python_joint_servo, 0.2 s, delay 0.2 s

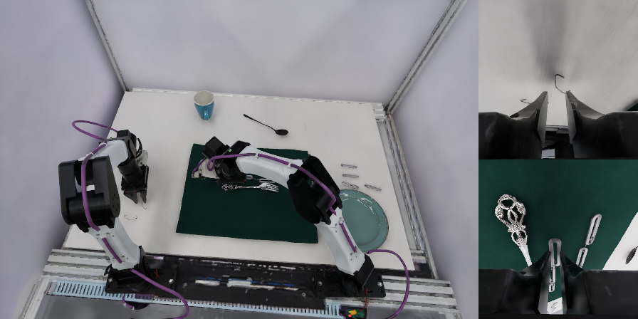R joints 50 132 105 -50 16 -40, 349 15 36, 35 0 -94, 94 -2 35, 12. L joints 11 103 63 -50 -1 4, 261 359 29, -2 0 -100, 12 -99 0, 24. Camera -162 28 930, 55 0 -84, 1 -100 1
right.servo_j([0.874, 2.303, 1.836, -0.874, 0.284, -0.693])
right.gripper.move(0.012)
left.servo_j([0.190, 1.791, 1.092, -0.880, -0.013, 0.068])
left.gripper.move(0.024)

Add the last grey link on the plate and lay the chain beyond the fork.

right.servo_j([0.888, 2.386, 1.936, -0.869, 0.307, -0.655])
right.gripper.move(0.005)
